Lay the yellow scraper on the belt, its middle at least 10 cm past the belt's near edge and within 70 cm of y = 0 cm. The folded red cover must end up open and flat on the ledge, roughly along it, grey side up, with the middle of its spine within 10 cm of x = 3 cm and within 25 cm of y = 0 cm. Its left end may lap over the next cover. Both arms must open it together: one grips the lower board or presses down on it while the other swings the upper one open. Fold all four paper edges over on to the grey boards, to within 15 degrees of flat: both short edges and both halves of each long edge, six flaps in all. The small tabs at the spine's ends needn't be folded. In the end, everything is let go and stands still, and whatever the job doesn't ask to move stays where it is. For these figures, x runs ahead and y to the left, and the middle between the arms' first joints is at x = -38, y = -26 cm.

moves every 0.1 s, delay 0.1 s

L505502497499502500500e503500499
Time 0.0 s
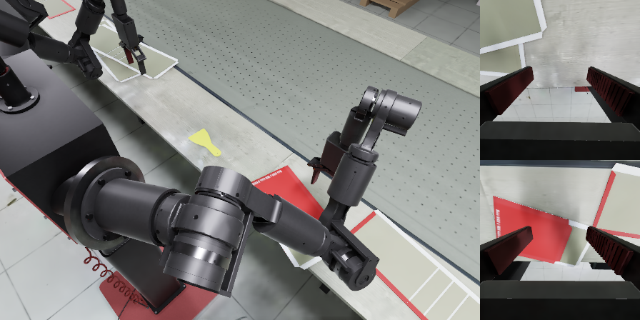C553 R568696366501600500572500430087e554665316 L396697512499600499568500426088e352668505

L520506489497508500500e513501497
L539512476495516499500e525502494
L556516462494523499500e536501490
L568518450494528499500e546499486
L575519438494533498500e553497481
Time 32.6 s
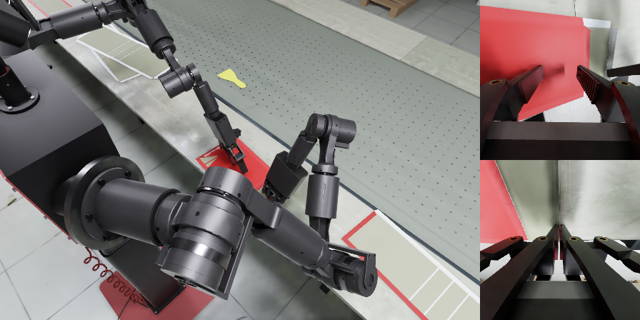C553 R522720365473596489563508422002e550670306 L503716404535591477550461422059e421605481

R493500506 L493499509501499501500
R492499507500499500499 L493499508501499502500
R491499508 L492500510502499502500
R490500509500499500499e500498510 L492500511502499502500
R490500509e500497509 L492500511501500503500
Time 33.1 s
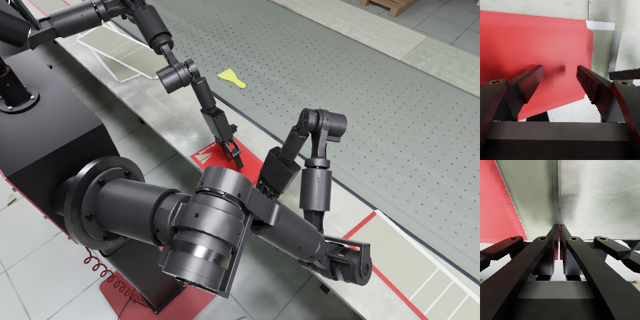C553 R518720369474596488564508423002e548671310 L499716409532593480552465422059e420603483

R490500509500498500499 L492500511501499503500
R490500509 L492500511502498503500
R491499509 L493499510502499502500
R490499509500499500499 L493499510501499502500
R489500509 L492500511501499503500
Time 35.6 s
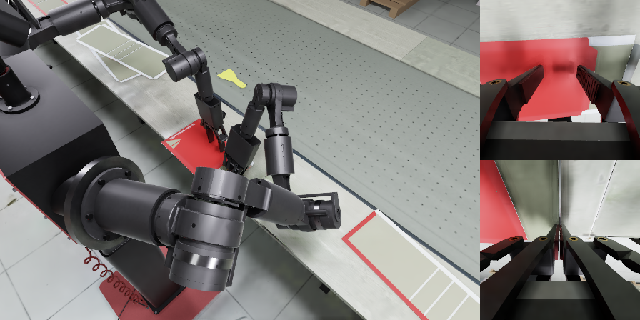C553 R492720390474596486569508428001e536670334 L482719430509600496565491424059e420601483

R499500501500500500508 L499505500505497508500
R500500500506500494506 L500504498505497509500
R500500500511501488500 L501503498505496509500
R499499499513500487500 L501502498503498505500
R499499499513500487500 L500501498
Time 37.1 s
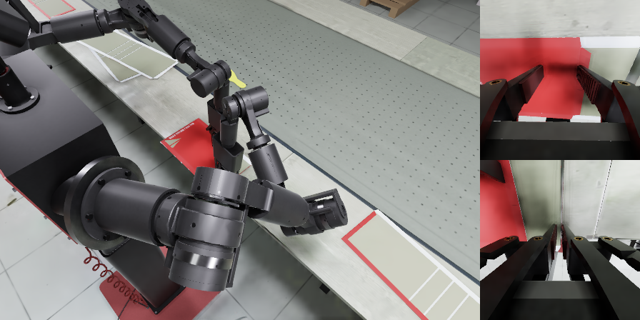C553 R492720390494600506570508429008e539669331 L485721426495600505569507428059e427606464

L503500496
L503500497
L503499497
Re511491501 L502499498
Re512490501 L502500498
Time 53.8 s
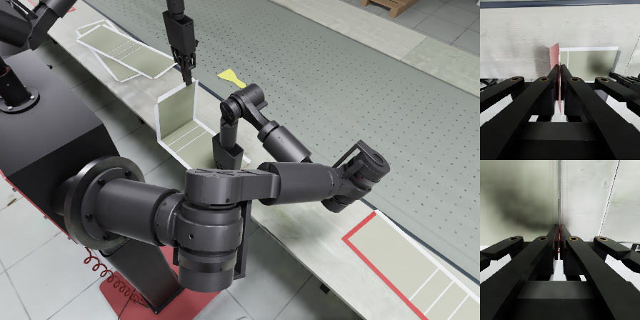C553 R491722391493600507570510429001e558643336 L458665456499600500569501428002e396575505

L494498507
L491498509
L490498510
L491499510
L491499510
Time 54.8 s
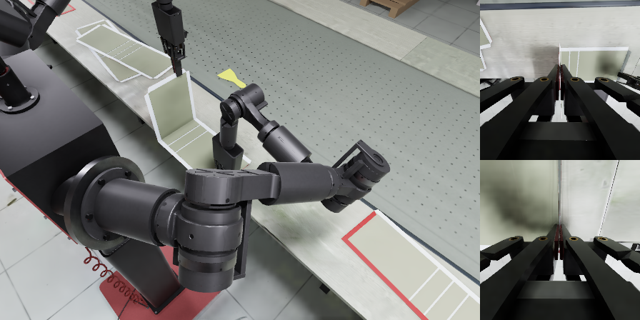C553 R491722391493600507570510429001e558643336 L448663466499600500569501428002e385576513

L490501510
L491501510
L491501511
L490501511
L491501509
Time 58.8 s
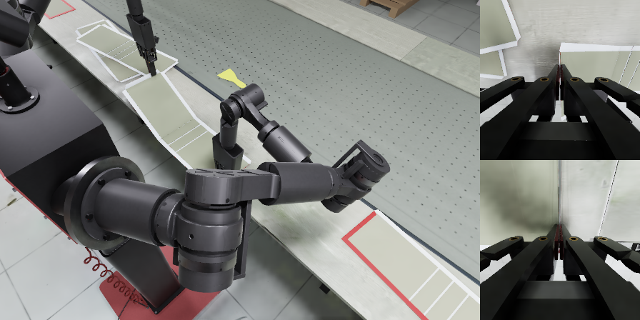C553 R491722391493600507569509429001e558643336 L415691500500600500569500428001e342598530

L495513504
L495513505
L495513505
L495513505e493510500
L496512505e493511501
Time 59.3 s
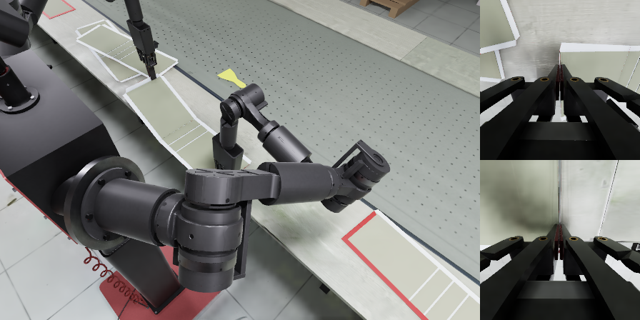C553 R491722391493600507569509429001e558643336 L412698502500600500569500428001e339599530

L496513502
L496513502
L497514503
L497514503
L496514503
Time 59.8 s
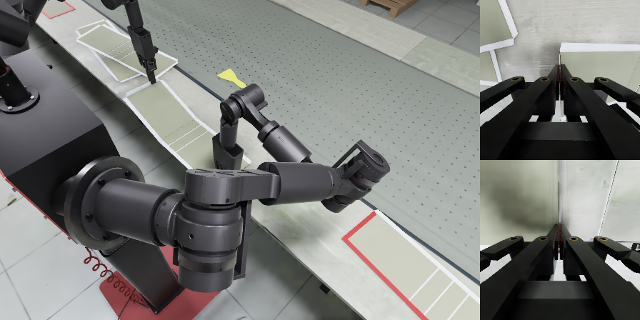C553 R491722391493600507569509429001e558643336 L411705504500600500569500428001e337603530

L497514503
L497513503e496510500
L498513502e496512500
L498514501
L498514501
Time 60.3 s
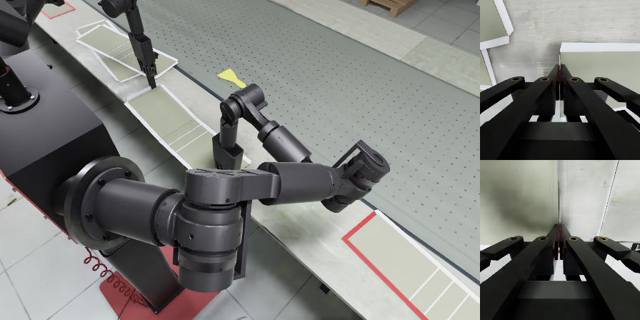C553 R491722391493600507569509429001e558643336 L410711504500600500569500428001e336605530

L498513502
L498512501
L499508501
L500507501
L500508500e498511500
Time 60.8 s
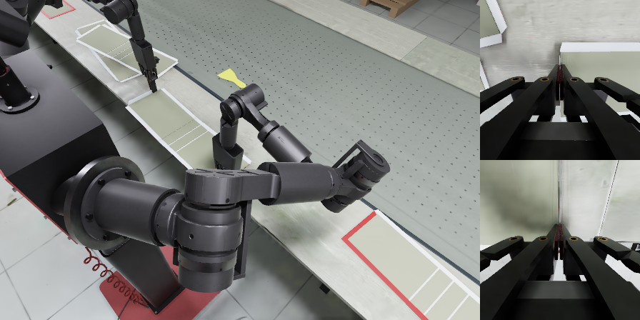C553 R491722391493600507569509429001e558643336 L410716505500600500569500428001e336607530

L500509500e498512500
L498509500
L500505499500500500514
L501503499500500500512
L503501498500500500520
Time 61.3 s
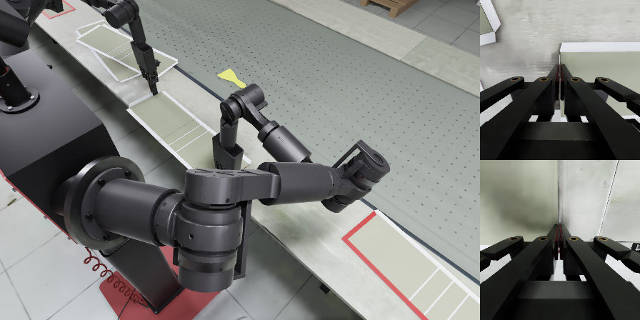C553 R491722391493600507569509429001e558643336 L410719505500600500569500428010e336611530

L504499496500500500512
L504498496500500500508e501509500
L503499498e499509500
L502500498
L502500497
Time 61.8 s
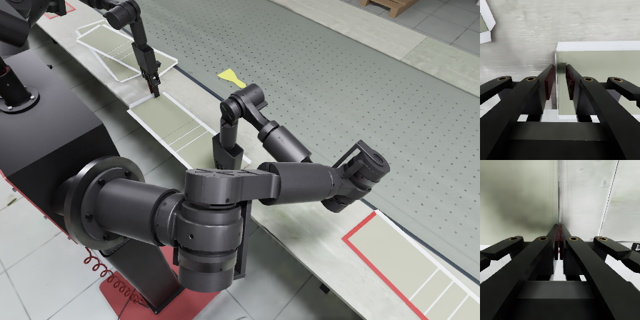C553 R491722391493600507569509429001e558643335 L411720503499600500569500428020e338613530

L503500497
L503500498
L502500498
L502501498e499509499
L502501499e499510499
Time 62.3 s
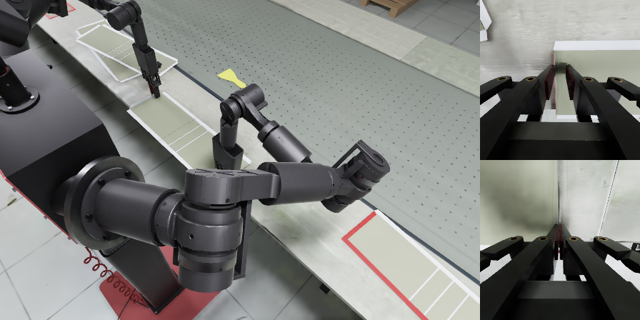C553 R491722391493600507569509429001e558643335 L412719502499600500569500428020e338614530

L502502498
L502502498
L502501499
L501501499
L501501499
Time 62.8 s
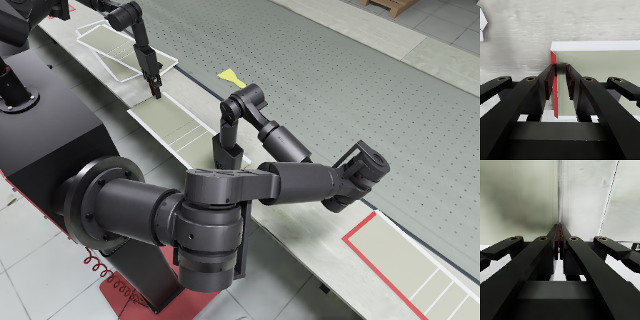C553 R491722391493600507569509429001e558643335 L413720502500600500569500428020e339617529

L502501499e499509499
L502502499e499510499
L502503497
L501502498
hold
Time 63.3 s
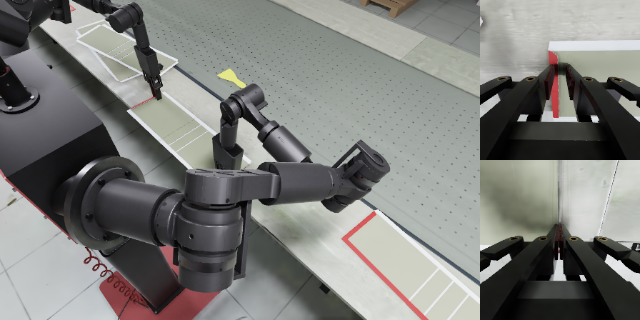C553 R491722391493600507569509429001e558643335 L413721501500600500569500428020e340620529

hold
hold
hold
L500501500
L500502500
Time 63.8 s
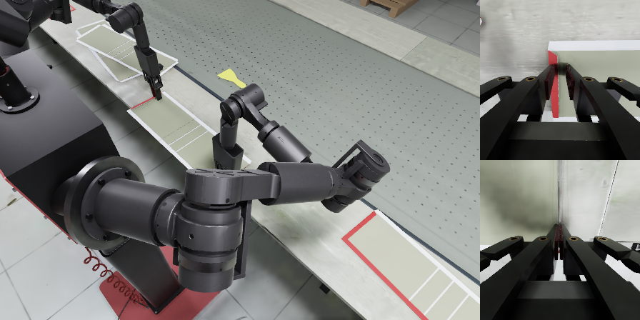C553 R491722391493600507569509429001e558643335 L413721501500600500569500428020e340620529

hold
L500502500
L501502500
L501502500
L500502500e497508499
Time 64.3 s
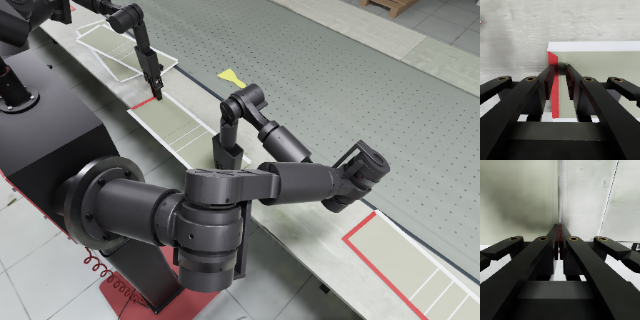C553 R491722391493600507569509429001e558643335 L414722501500600500569500428020e340621529

L500502500e497509498
L500503499
L500500500
hold
hold
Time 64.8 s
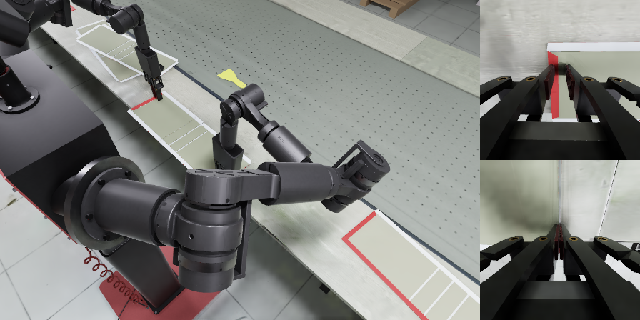C553 R491722391493600507569509429001e558643336 L414722501500600500569500428020e339622529

hold
L500493500
L500486500
L500468500500500500480
L501452500500500500480
L503468501500500499490
L503491500
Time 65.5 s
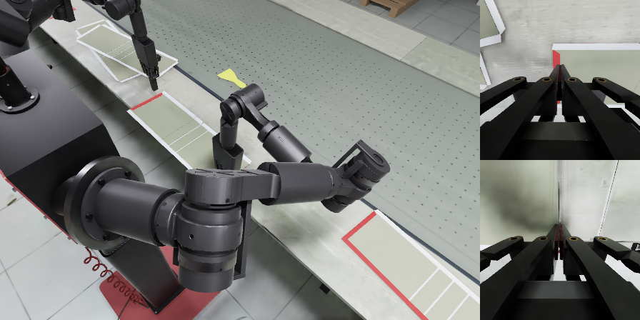C553 R491722391493600507569509429001e558643336 L414707501500600500570500428000e340619529

hold
hold
L506502498e506503500
L523509492499500500500e523512499
L543516483498499499500e543520496
L559520475497499499500e559525490
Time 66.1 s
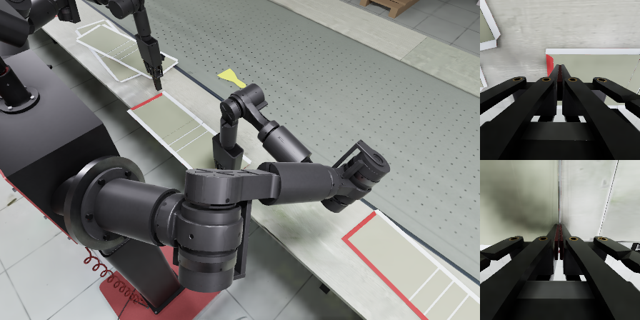C553 R491722391493600507569509429001e558643335 L423711498500600498571499429000e350622527

L566521467e570524483
L566519462500502500500e573519477
L559515462502503500500e567514473
L547510468502502500500e554509474
L529505479e533504482
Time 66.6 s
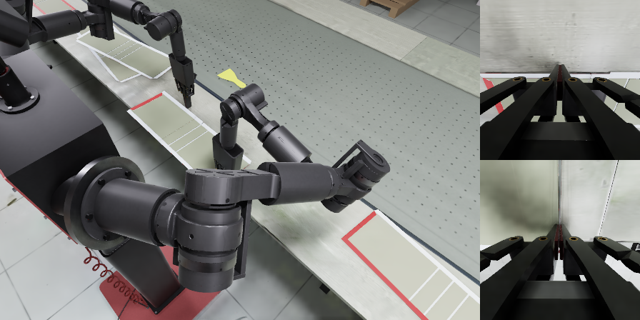C553 R491722391493600507569509429001e558643335 L454720480500600498569499428000e379631519

L512502491e514501492
L503500498
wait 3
L500501500
L500502500
L500503500
L500503500
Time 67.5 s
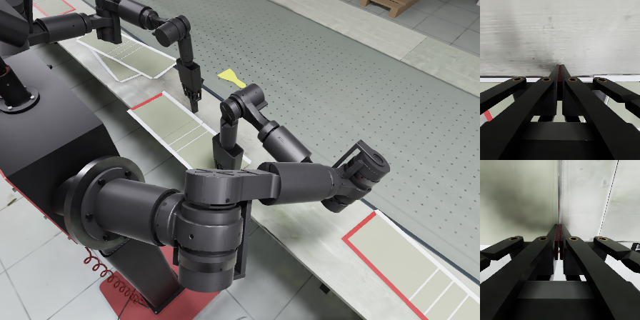C553 R491722391493600507569509429001e558643335 L456721479500600499569499428000e385632516

L500503500
L500502500
L500502500
L500503500
hold
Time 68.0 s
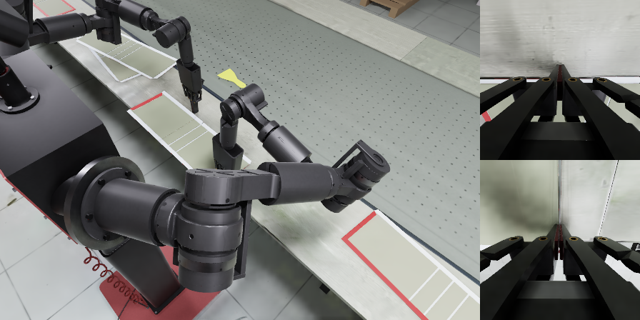C553 R491722391493600507569509429001e558643335 L456722479500600499569499428000e385632516

L500502500
L500502500
L500502500
L500502500
L500503500
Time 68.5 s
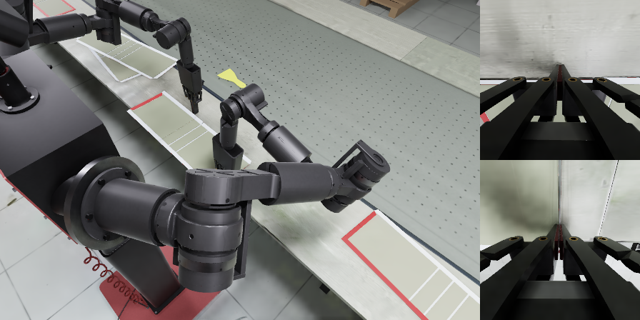C553 R491722391493600507569509429001e558643335 L456723479500600499569499428000e384632516

L500500500
L500500500
L500500500
L499499500
L499498500
hold
L499500498
L498501497
L497501496
L496500496
L495500497
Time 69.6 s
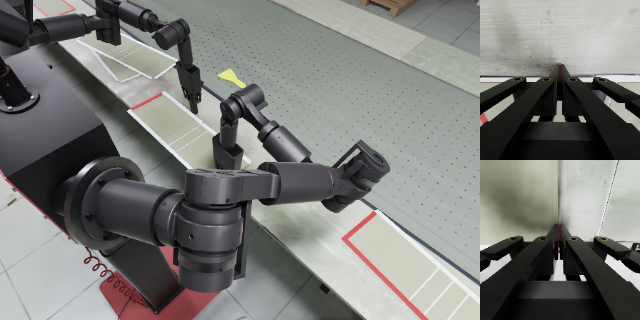C553 R491722391493600507569509429001e558643335 L455723478501600499569499428000e384633516

L495500498
L496500498
L497500499
L498498499
L498496499
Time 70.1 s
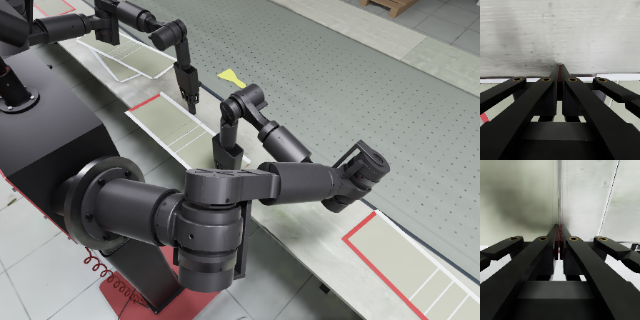C553 R491722391493600507570509429001e558643335 L453723477500600499569499428000e383633516

L498496499
L498496499
L498495498
L497495497
L496497496
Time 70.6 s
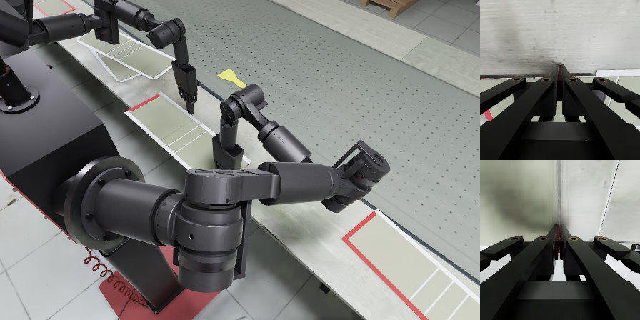C553 R491722391493600507570509429001e558643335 L452721476500600499569500428000e383632517

L495498495
L494500494
L493501493
L493502494
L494503495
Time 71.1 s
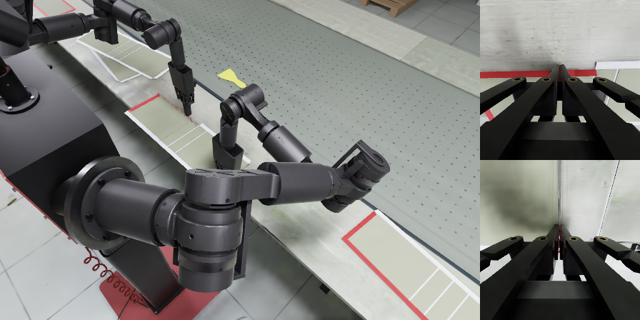C553 R491722391493600507570509429001e558643335 L449720473500600499569499428000e382632517

L496504496
L497503497
L498504498
L499505499
L500503500
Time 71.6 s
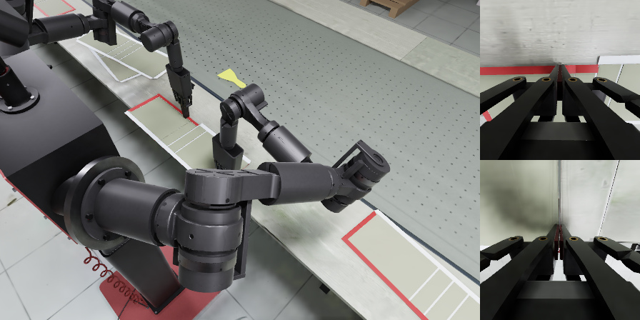C553 R491722391493600507570509429001e558643335 L448722472500600499569499428000e381633517

hold
L500493500
L500486500
L500470500
L501457500
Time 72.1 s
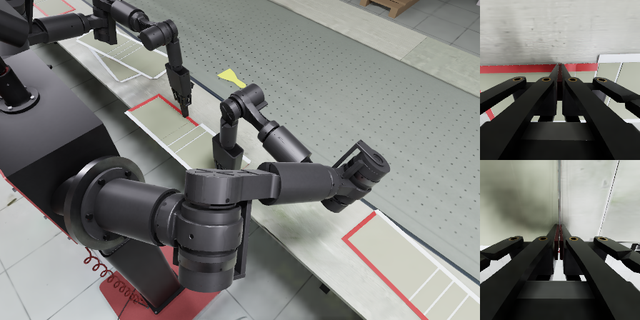C553 R491722391493600507570509429001e558643335 L447716472499600499569500428000e382632517

L502472501
L502492501
L500500500
hold
L503501498e505500497
L514504492e514502492
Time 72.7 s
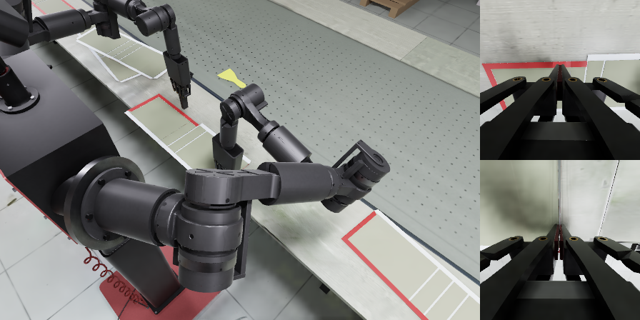C553 R491722391493600507570509429001e558643335 L449709471500600499569499428000e387628515

L527508484499500501500e526503483
L539511476498500501500e535504475
L546512471497500501500e541503468
L550513467e544502461
L551513464e544500455
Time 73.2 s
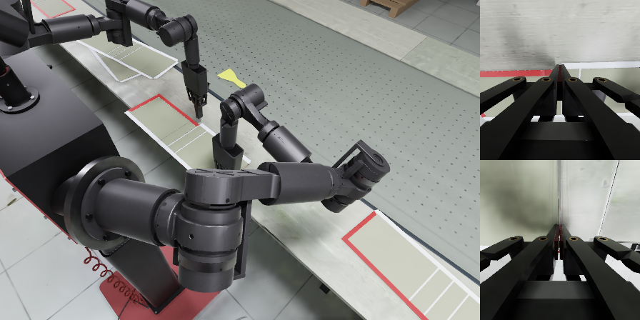C553 R491722391493600507570509429001e558643335 L468715460498600496570498428000e400629503

L548513463e542498451
L544511465502501500500e537496450
L538508469e531496452
L531506473502500499500e523496459
L522504481502500498500e515496469
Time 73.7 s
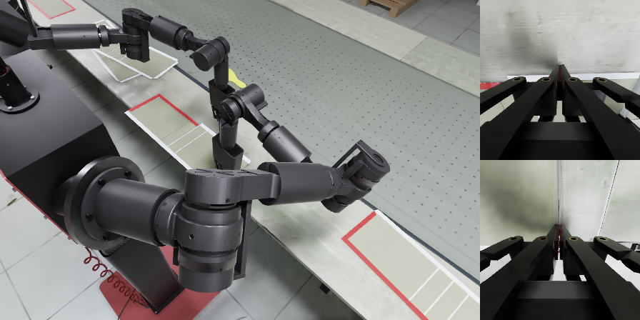C553 R491722391493600507570509429001e558643335 L489720444499600498569500428000e417628482

L513502488e509498481
L505500495e504499491
hold
hold
hold
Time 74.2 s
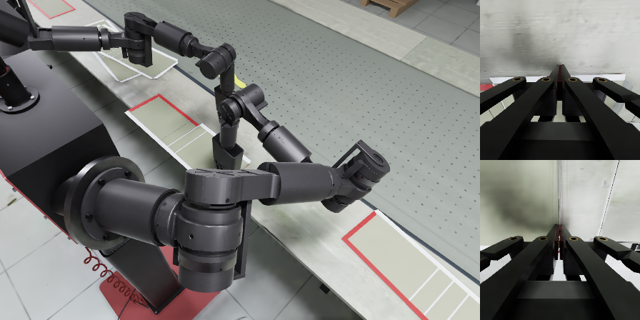C553 R491722391493600507570509429001e558643335 L493721441500600499569499427000e421628476

hold
L500501500
L500502500
L500503500
L500503500
L500503500
L500503500
L500502500
L500502500
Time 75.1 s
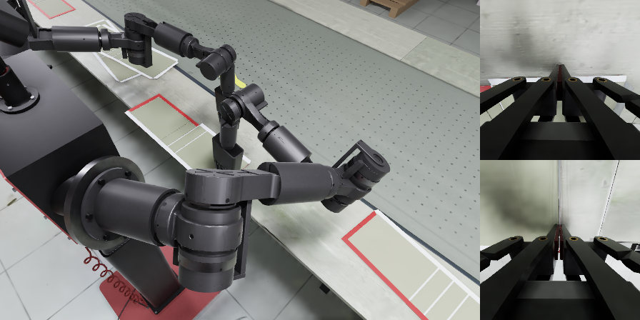C553 R491722391493600507570509429001e558643335 L493722441500600499569499428000e421628475

L500503500
L500503500
L500503500
L500503500
L500500500
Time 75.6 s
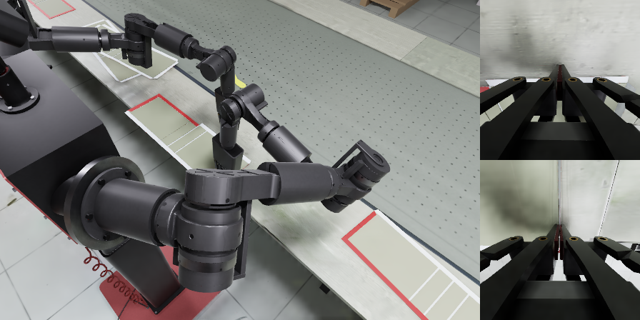C553 R491722391493600507570509429001e558643335 L493723441500600499569499428000e421628475

hold
hold
L499499500
L499498500
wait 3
L499501498
L498501497
L497500497
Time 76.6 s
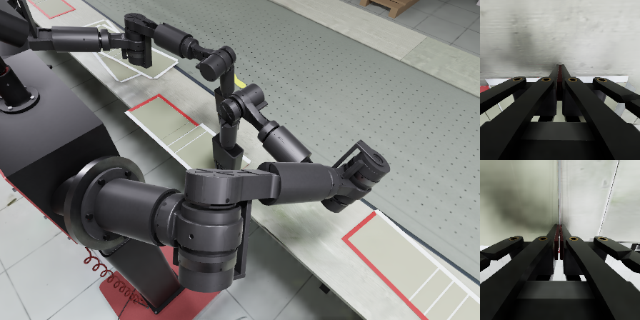C553 R491722391493600507570509429001e558643335 L493723440500600499569499428000e420629476

L496500496
L495500496
L495501497
L496500498
L496500498
